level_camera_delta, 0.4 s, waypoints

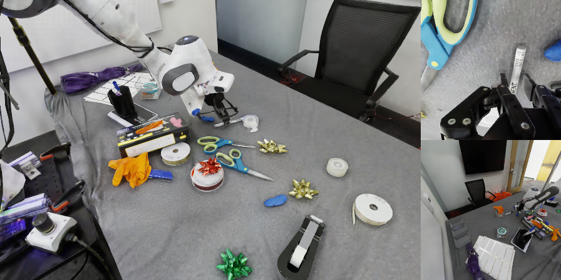R 17 570 746, 29 95 10, -31 0 95, 29. Camera 590, -5 66 75, 100 7 0

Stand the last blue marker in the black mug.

R510506504501501496501
